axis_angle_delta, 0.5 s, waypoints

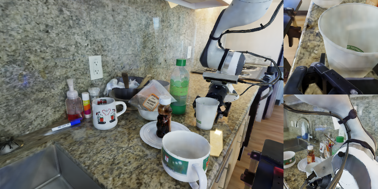R 387 -158 35, -3 88 -48, 100 3 -1, 76. Camera 206 437 338, 62 -71 -33, -76 -65 -1

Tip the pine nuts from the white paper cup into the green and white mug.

position: -0.1 0.2 2.3; rotation: -0.59 -0.41 0.70 0.8; gripper: 7.6
